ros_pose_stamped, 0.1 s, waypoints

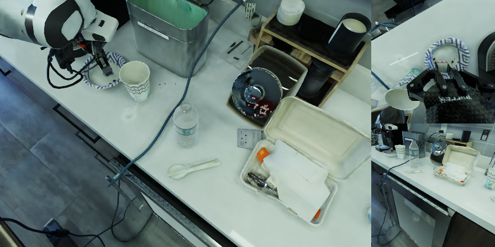R 634 198 57, 6 -3 -100, 35 94 0, 30. Camera 390 -359 752, 34 31 -89, 66 -75 -1
pose: {position: {x: 0.6338, y: 0.1977, z: 0.0572}, orientation: {x: 0.178, y: 0.984, z: -0.008, w: 0.031}}
gripper: {position: 0.0304}

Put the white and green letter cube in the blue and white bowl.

pose: {position: {x: 0.6444, y: 0.2032, z: 0.0468}, orientation: {x: 0.187, y: 0.982, z: -0.007, w: 0.033}}
gripper: {position: 0.0000}
